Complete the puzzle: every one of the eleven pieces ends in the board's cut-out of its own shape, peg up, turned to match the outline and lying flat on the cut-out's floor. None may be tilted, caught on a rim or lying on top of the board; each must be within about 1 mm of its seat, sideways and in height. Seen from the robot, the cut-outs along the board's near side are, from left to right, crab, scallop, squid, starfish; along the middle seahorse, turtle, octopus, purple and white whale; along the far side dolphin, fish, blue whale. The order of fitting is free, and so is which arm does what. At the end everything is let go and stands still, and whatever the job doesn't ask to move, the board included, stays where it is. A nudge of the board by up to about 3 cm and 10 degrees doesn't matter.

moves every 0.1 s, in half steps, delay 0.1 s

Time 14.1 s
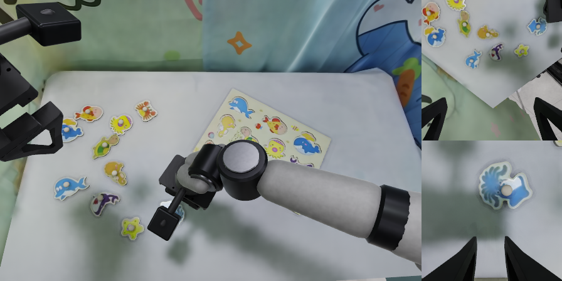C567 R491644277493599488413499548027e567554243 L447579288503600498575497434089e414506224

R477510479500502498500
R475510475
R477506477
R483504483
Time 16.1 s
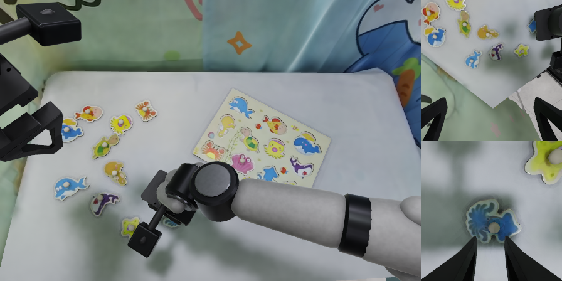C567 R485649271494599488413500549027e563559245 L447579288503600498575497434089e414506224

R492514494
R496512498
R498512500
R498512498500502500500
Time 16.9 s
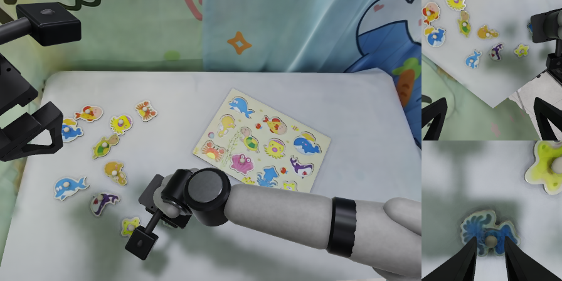C567 R483652270494599488413501549027e562561245 L447579288503600498575497434089e414506224

R500506498
hold
hold
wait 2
R502502500500500500473
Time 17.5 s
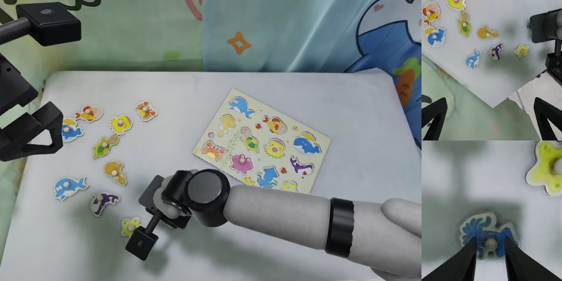C567 R483653270494599488413501549021e562561245 L447579288503600498575497434089e414506224

R500502500500500500473
R500502500500500500487
R500500500500500500491
R500500500500500500491
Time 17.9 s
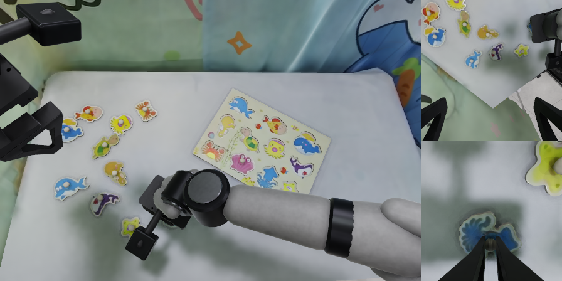C567 R483653270494599488413501549011e563561245 L447579288503600498575497434089e414506224

R500500500500500500491
R510478504500508500491
R520456509502518500491
R537452518504528498491
R551460526506534498491
R561470529506536498491
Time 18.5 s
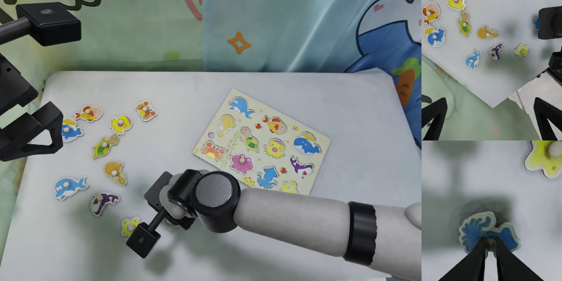C567 R489647271493599491422501563011e567557242 L447579288503600498575497434089e414506224

R563472529506536498491
R565478529504538500491
R565482529504538500491
R569486529504538498491
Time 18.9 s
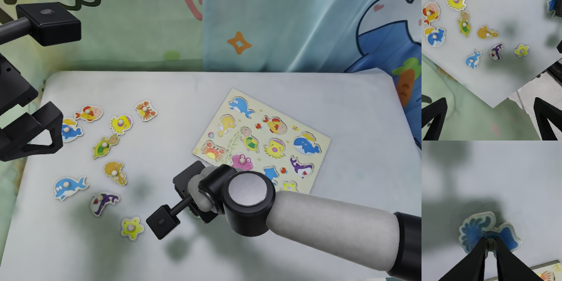C567 R502644277492600496441499581011e574552237 L447579288503600498575497434089e414506224

R569488527504536498491
R569490527506536500491
R571490529506536500491
R571494525504536498491
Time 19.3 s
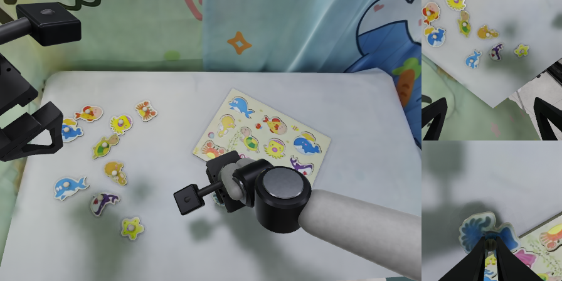C567 R516642282493600501464496593011e579550232 L447579288503600498575497434089e414506224

R569496527504536498491
R543496518502522500491
R545498518502524500491
R557500523504532498491
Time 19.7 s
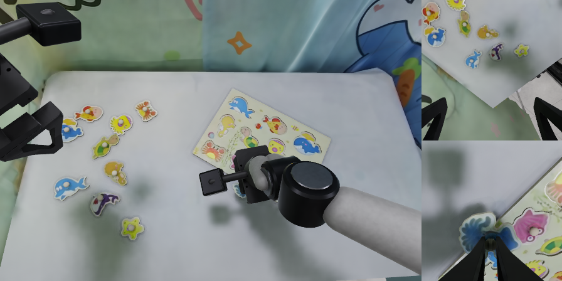C567 R527642286494600505485494599011e582549228 L447579288503600498575497434089e414506224

R573502527506538496491
R571504525504538498491
R559506521504536500491
R551508520504532498491
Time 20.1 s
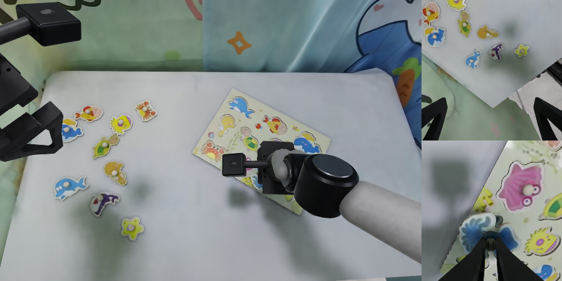C567 R539643291497600509508491599011e584550227 L447579288503600498575497434089e414506224

R533506512502522498491
R522508509502522500491
R517510513504528502491
R514508509502520500491
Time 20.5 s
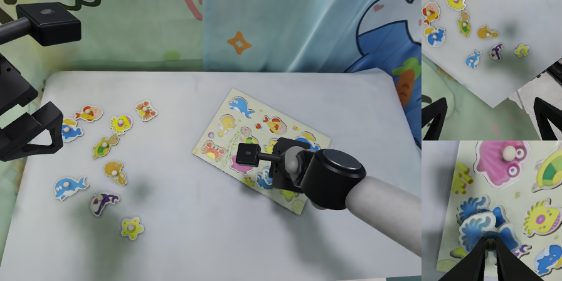C567 R546646293501599512527489596011e584552226 L447579288503600498575497434089e414506224

R498512500
R490510500
R492512498
R496508500
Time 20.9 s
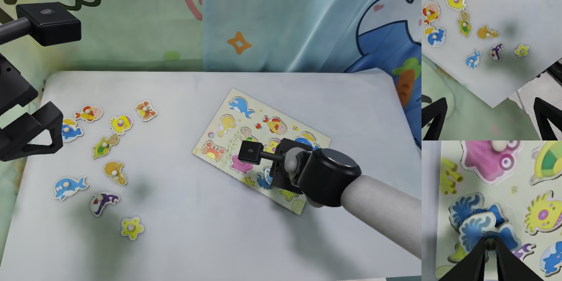C567 R545648293501599511528489595011e584555227 L447579288503600498575497434089e414506224

R492504500
R492502500
R488500499
R486498497500498502491
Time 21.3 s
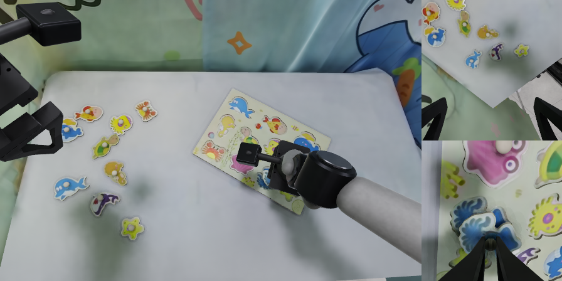C567 R545650292501599511529489595011e584556227 L447579288503600498575497434089e414506224

R488498497
R492498500
R492498500
R492498500
R494498500
R492498500
R494498500
R496498500
hold
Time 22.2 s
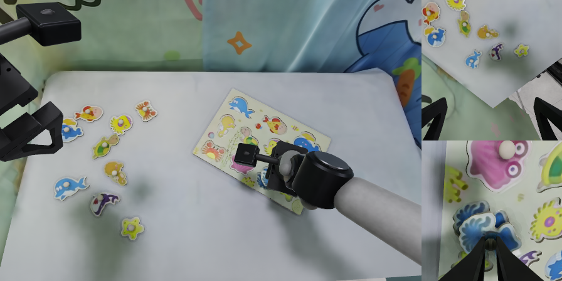C567 R544650292500599511528489595011e584556227 L447579288503600498575497434089e414506224

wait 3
R502498504502502500491
R504498508502502498491
R504498510
R502502504
R502506500
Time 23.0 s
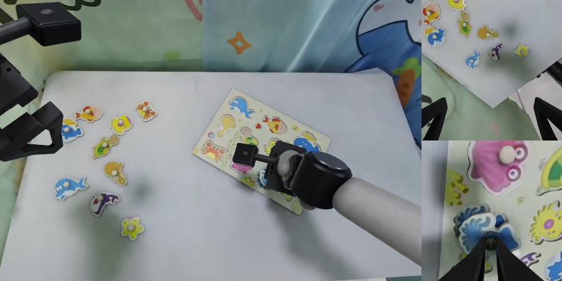C567 R543650292500599512528489595011e583556227 L447579288503600498575497434089e414506224

R504508498
R500506498
R496504498
R492502498
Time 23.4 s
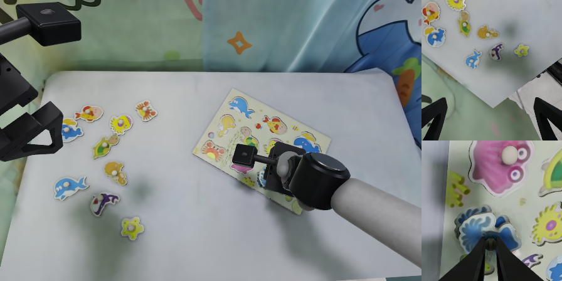C567 R543650292501599512529488595011e583557227 L447579288503600498575497434089e414506224

R496504498
R494504496
R492504496
R490502494
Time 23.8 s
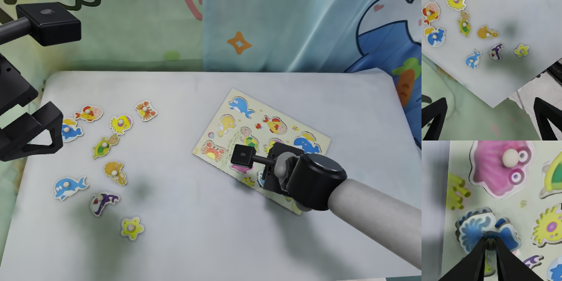C567 R542651292501599512529488595011e583558228 L447579288503600498575497434089e414506224

R488502493
R492502496
R496502496
R498502496
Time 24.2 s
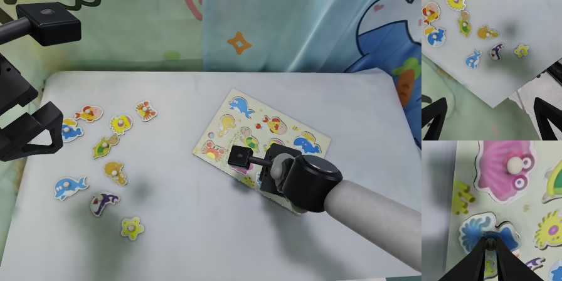C567 R541651291501599513529488595011e583558228 L447579288503600498575497434089e414506224

R498502496
R498504498
R498504498
R500502498
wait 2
R500502498498500500514
R500502498498500500512
R500500500498500500510
R502496504
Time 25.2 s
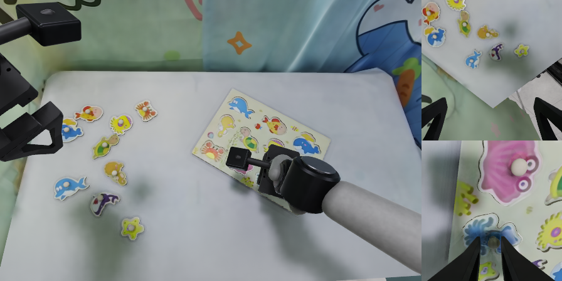C567 R540651291501599512528488595021e583558228 L447579288503600498575497434089e414506224

hold
hold
hold
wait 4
R482484501500490500507
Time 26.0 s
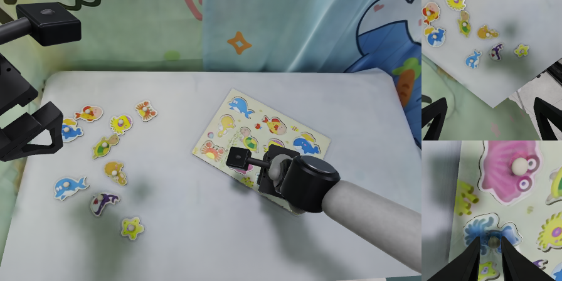C567 R540651291501599511528489595021e582557229 L447579288503600498575497434089e414506224

R464466502500480500507
R442464507500470500505
R424468508500464500500
R416480504498464500500
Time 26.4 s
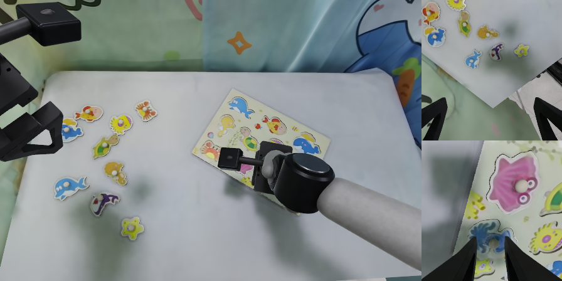C567 R531646291501600510512490599028e580555232 L447579288503600498575497434089e414506224

R418486504498466500500
R436490505500476500500
R436492503500476500500
R432494503498472500500
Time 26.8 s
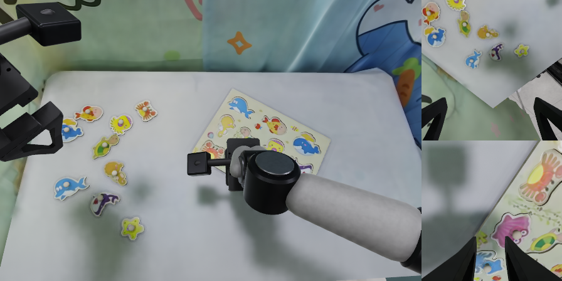C567 R516644291500600508491492599028e573554238 L447579288503600498575497434089e414506224

R432496501498474500500
R430494503500474500500
R426498501498472500500
R428498501498474500500
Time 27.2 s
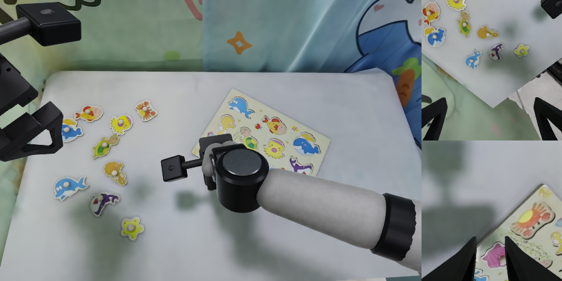C567 R505643292499600507476493597028e567555243 L447579288503600498575497434089e414506224

R426498501500474500500
R426500501498472498500
R430502499498472498500
R426500501498472500500
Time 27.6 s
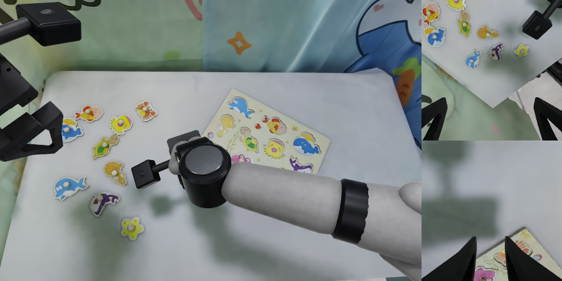C567 R491643293499600506459495591028e559556248 L447579288503600498575497434089e414506224

R426502499498472500500
R430504497498474500500
R428504497498474500500
R428506499498472500500
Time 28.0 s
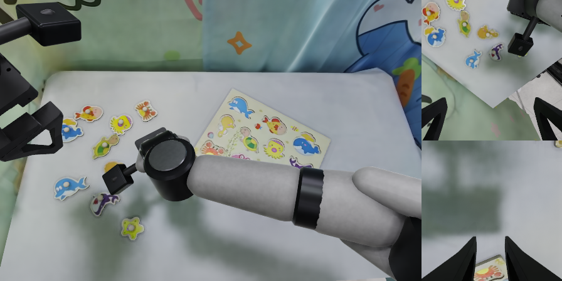C567 R478643293499600504445496583028e549557252 L447579288503600498575497434089e414506224

R432504497498474500500
R430506497498472500500
R432508499498472500500
R438506497498476500500
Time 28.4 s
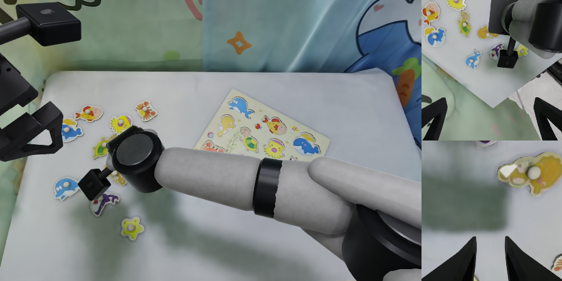C567 R465645294500600503430498571028e540559254 L447579288503600498575497434089e414506224

R446506493498478500500
R456506498498480500500
R464506498498484500500
R470504499498486502500
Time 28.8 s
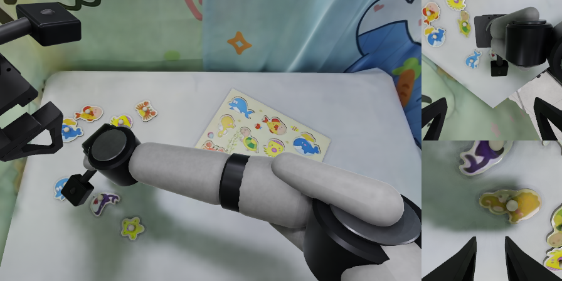C567 R456646294501600501421500561028e532560255 L447579288503600498575497434089e414506224

R476504497498488502500
R482504499498490500500
R486506499498490500500
R484506497500490502500
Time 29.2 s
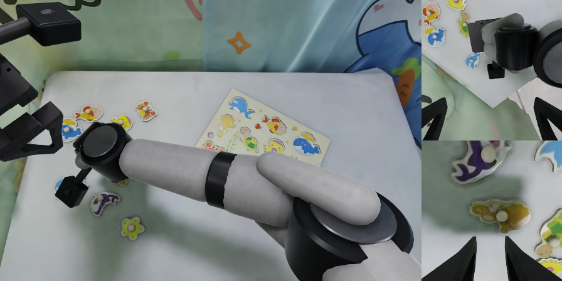C567 R453647294501600501417500555028e528561255 L447579288503600498575497434089e414506224

R486506497500490502500
R488506497498490502500
R488506499498490500500
R490504500500494502500
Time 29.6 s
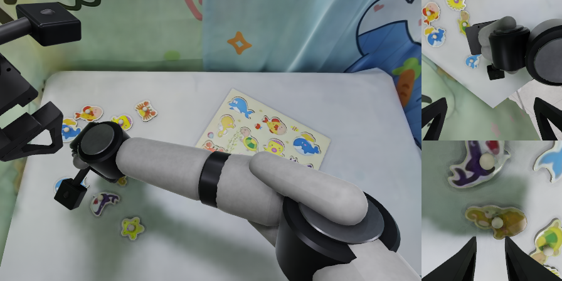C567 R452648294501600500414501550028e527562255 L447579288503600498575497434089e414506224

R492502498
R496500498
hold
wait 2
R494508496
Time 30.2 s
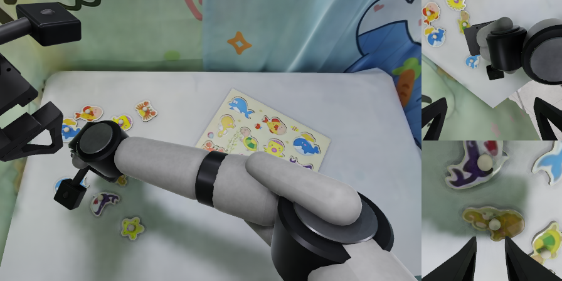C567 R451648294501600500413501550028e526562255 L447579288503600498575497434089e414506224

R490514494
R488516491
R490514494
R494512496
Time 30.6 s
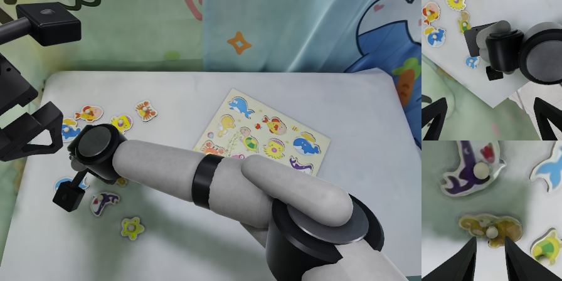C567 R450651293500600500413500550028e525564255 L447579288503600498575497434089e414506224

R496512496
R496510496
R498510496
R500512498
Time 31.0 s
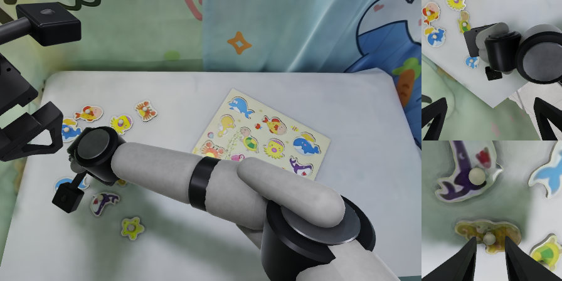C567 R449652292500600500413500550028e524565255 L447579288503600498575497434089e414506224

R500512498
R500510496
R498506496
R500504496
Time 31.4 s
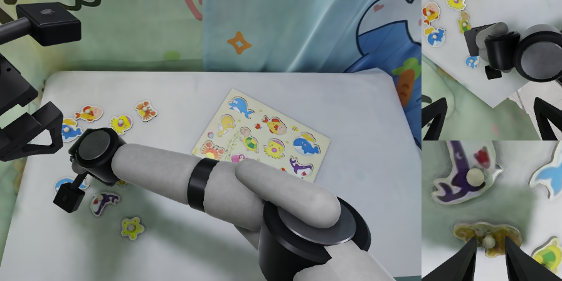C567 R449653293500600500414500550028e523565254 L447579288503600498575497434089e414506224

R500504498
R502504498
R500504498
hold
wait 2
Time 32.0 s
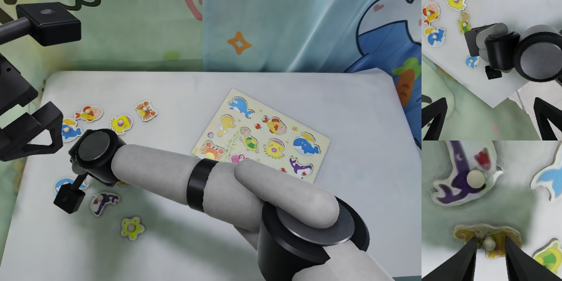C567 R449653292500600500413500550028e523565254 L447579288503600498575497434089e414506224

hold
R500500500500498500472
R500500498500500500472
R500500500500500500486
R502500500500500500491
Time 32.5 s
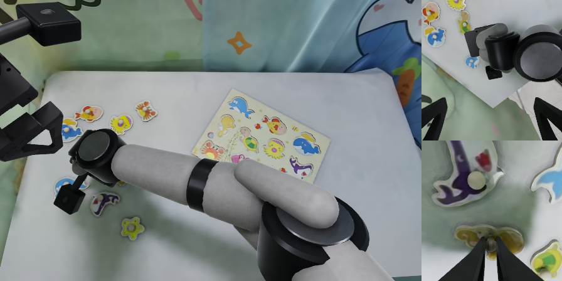C567 R449654292500600500413500549011e524565254 L447579288503600498575497434089e414506224

R500500500500500500491
R502500500500500498491
R512478507500510500491
R523456515500518502491
R543452530500528504491
R562462545500536504491
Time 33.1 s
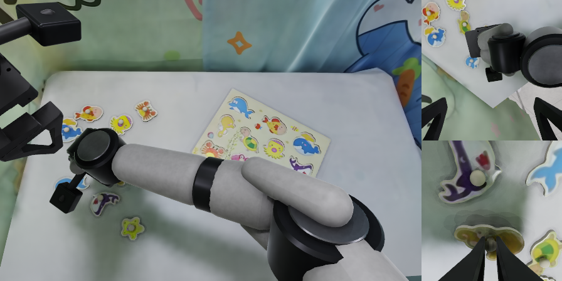C567 R451648293498600500418498557011e527563255 L447579288503600498575497434089e414506224

R546478534500524502491
R545484530500522502491
R549482532500528506491
R543482530500524506491
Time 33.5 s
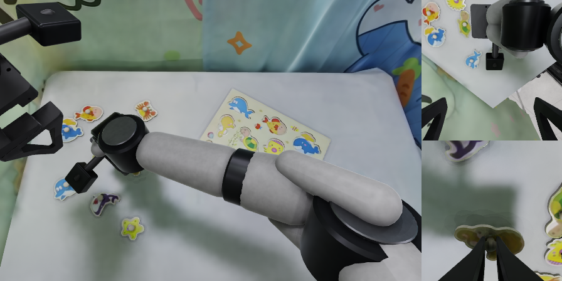C567 R460645299496600499429497571011e535561255 L447579288503600498575497434089e414506224

R558490537500526502491
R558490537500530504491
R543488530500524504491
R553492532500526504491
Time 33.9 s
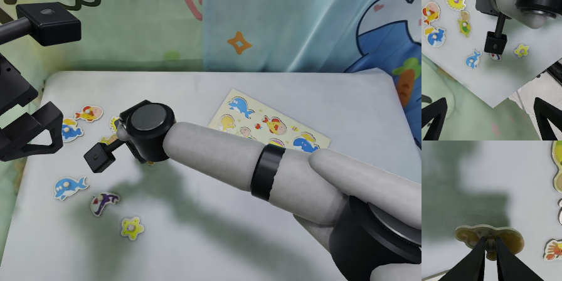C567 R473644306494600500445497583011e542560254 L447579288503600498575497434089e414506224

R556492535500528504491
R550490534500526504491
R556498535500526502491
R558500535500528504491
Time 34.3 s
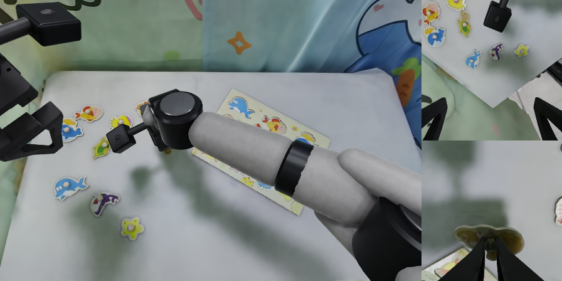C567 R481643311493600501457496590011e547560253 L447579288503600498575497434089e414506224

R554498535500526504491
R564500537500528504491
R564502539500532504491
R555502533500526502491
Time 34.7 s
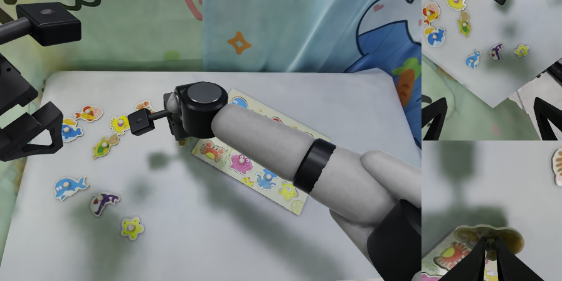C567 R492642318490599503475494597011e550560252 L447579288503600498575497434089e414506224

R557504531498528502491
R559506533498532506491
R547502530500526504491
R547508524500524502491
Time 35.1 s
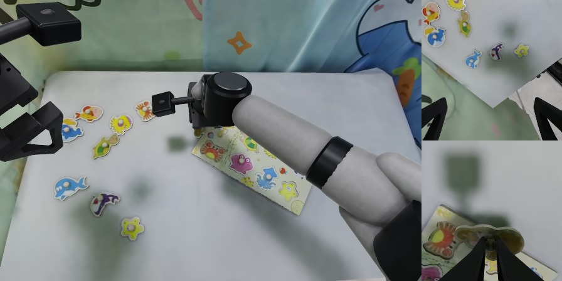C567 R502643324489599505492495600011e552562251 L447579288503600498575497434089e414506224

R541508522500524504491
R537506522500524504491
R527510517500524504491
R521514515500526504491
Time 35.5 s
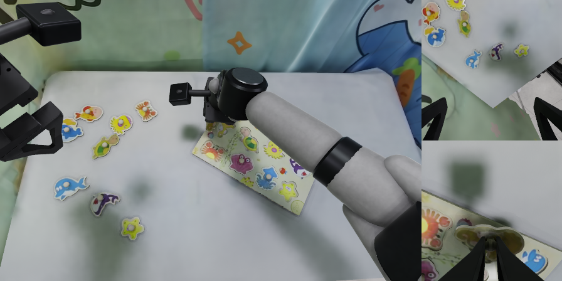C567 R509645327488599507508494600011e553563251 L447579288503600498575497434089e414506224

R514510511498520504491
R502510504500508504491
R500508502
R502510500
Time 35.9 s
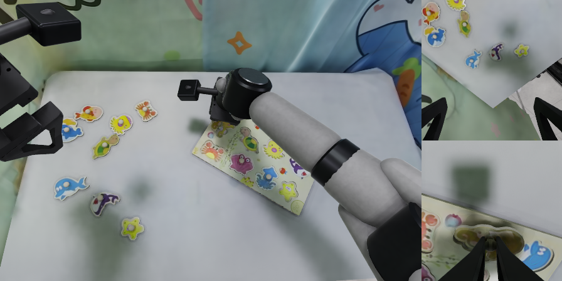C567 R511648328488599507516495599011e553565251 L447579288503600498575497434089e414506224

R502506502
R506504502
R508502500500500500491
R506502498
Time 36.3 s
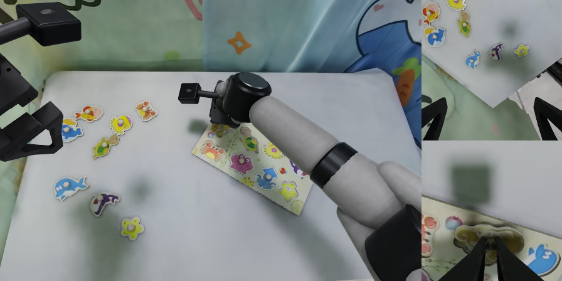C567 R511650327487599507516495599011e553566250 L447579288503600498575497434089e414506224

R506502496
R506502498
hold
hold
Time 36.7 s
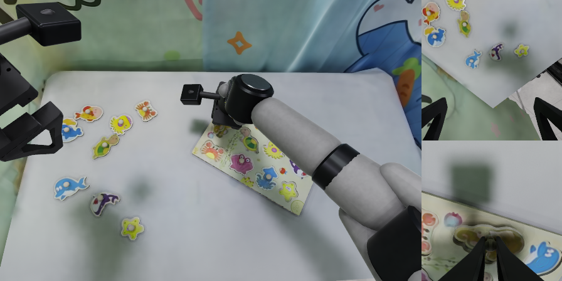C567 R512650327488599507516495599011e553566250 L447579288503600498575497434089e414506224

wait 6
R504502498
R506504496
R508506496
R508506496
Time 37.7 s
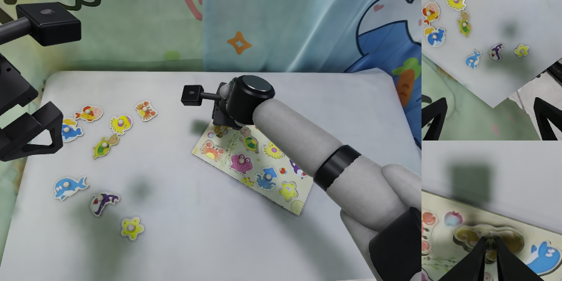C567 R513651327487599507516495599011e554567250 L447579288503600498575497434089e414506224

R506506496
R508504494
R508502494
R510500494
